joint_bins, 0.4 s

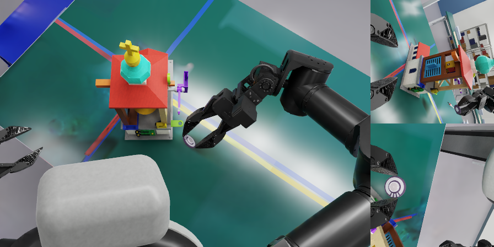R joints -88 -54 113 -87 -31 -52 64, 313 -113 199, -46 64 -62, 52 76 39, 41. L joints 93 66 43 -112 36 -41 -20, 289 303 191, 62 -72 -31, -79 -57 -23, 54. Camera 78 -111 1114, 29 2 -96, 6 -100 0

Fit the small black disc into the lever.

137 130 129 150 62 133 149 0 128 128 128 128 128 128 128 150
